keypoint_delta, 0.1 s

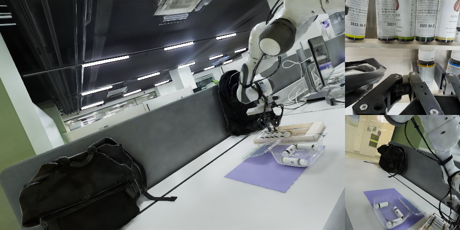R 491 360 990, -1 100 -1, -60 0 80, 23. Camera 377, -2 5 100, 93 38 0

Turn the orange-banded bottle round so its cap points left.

R500500500489500516512500485
